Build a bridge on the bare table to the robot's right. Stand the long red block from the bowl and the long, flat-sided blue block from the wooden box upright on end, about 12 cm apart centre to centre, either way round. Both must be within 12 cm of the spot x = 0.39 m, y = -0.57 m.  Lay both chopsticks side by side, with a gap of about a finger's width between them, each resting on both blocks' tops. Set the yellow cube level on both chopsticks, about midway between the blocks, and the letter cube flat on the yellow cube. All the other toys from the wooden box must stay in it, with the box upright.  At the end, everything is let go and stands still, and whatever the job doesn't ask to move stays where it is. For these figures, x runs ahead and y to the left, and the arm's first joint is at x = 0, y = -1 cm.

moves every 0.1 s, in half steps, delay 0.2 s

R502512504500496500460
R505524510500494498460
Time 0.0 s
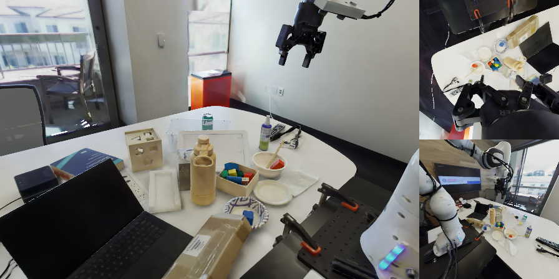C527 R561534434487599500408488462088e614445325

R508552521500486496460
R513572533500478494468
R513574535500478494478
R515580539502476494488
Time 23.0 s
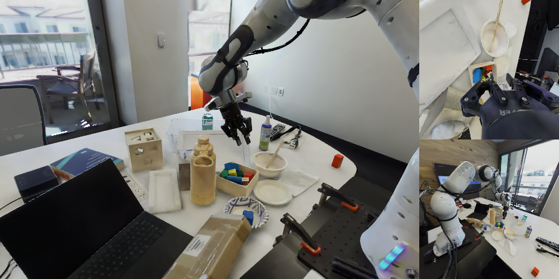C527 R535613461543587475568451446042e561486395

R437558513490494503500
R453556516494496502500
R465550515
R473542516
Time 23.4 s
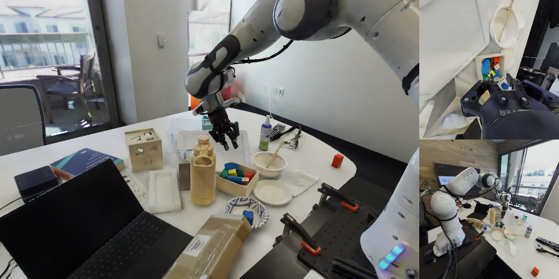C527 R524619460542586471570449450042e557496398

R479532514
R483524513
R485520513
R487518513
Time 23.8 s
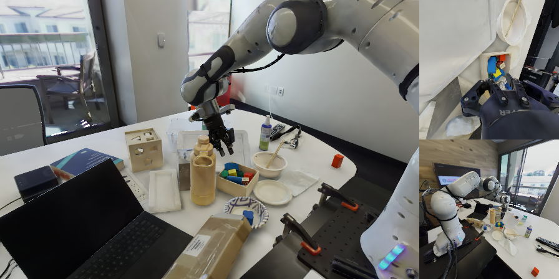C527 R521625459542586470570448451042e554503399

R487520511
R487522511
R489518511
R491514511
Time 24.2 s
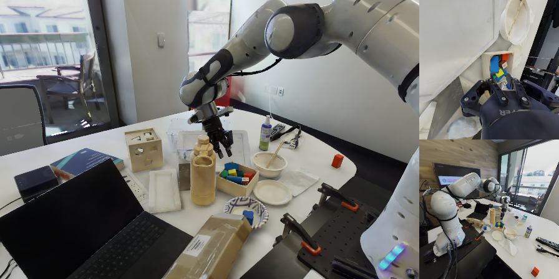C527 R519627459542586470571449452042e554506399

R493508513
R495506512
R495504512
R495504512
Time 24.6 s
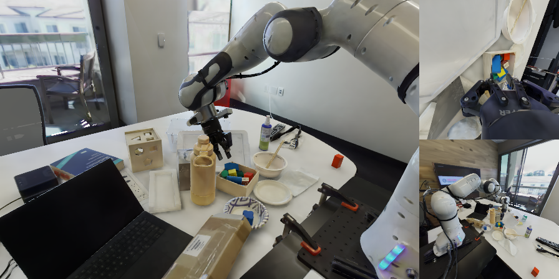C527 R519629459542586470571448452042e553507399

R497504510
R499504508
R500502506
hold
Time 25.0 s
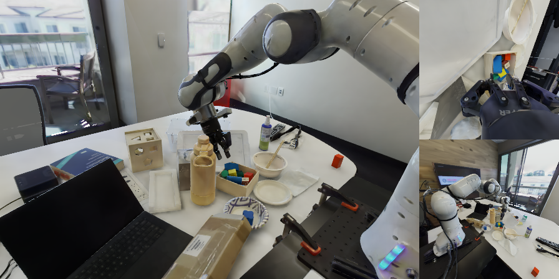C527 R518629460541586470571449451042e553508400

hold
hold
hold
hold
